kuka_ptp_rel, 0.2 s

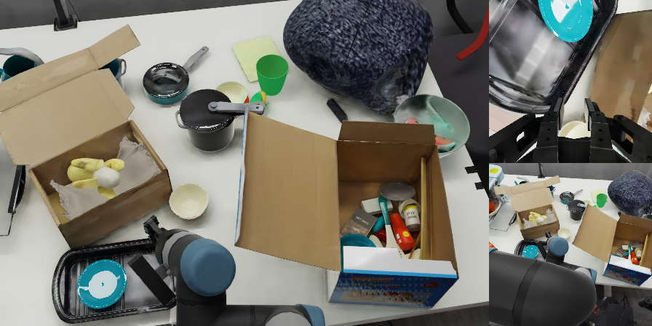R joints -187 -84 145 -184 -67 -129, 465 173 85, 54 33 -77, 59 50 63, 26. Camera 3 67 1052, 54 -7 -84, -12 -99 0

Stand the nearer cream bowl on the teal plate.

PTP_REL {A1 0.95, A2 1.80, A3 -0.67, A4 -3.14, A5 -5.31, A6 9.66}
GRIP(26.1)
